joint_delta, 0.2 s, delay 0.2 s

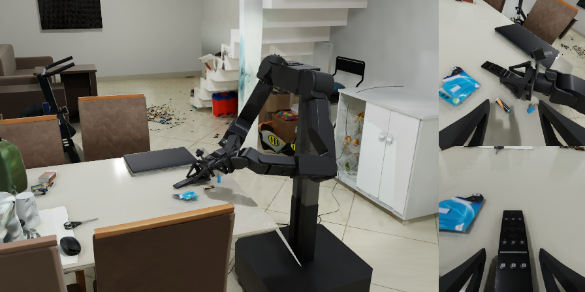R joints -28 5 64 -73 -34 -43 16, 518 29 27, 88 21 -42, 23 -97 1, 62. L joints 13 -31 -10 92 63 -35 -49, 441 170 151, 47 -80 -38, -74 -59 33, 57. Camera 994 1682 813, -33 -88 -34, -94 35 0

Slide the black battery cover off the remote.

R502502498500498503496459 L500500500500500500500501
